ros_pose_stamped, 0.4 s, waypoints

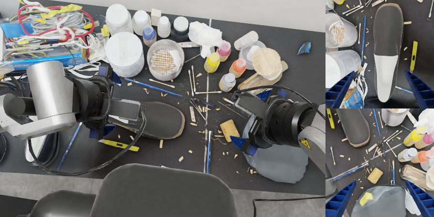R 293 -202 133, 16 39 -91, 93 -38 0, 102. L 292 121 120, 17 -28 -95, -98 2 -18, 102. Camera 126 -21 1099, 17 2 -98, 12 -99 0
right_pose: {position: {x: 0.2925, y: -0.2016, z: 0.1326}, orientation: {x: -0.811, y: -0.544, z: -0.179, w: 0.119}}
right_gripper: {position: 0.1022}
left_pose: {position: {x: 0.2921, y: 0.1208, z: 0.1204}, orientation: {x: 0.680, y: -0.714, z: 0.161, w: 0.034}}
left_gripper: {position: 0.1022}

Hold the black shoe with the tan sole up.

right_pose: {position: {x: 0.2906, y: -0.2028, z: 0.1316}, orientation: {x: -0.808, y: -0.551, z: -0.173, w: 0.120}}
left_pose: {position: {x: 0.2909, y: 0.1164, z: 0.1188}, orientation: {x: 0.675, y: -0.722, z: 0.151, w: 0.031}}
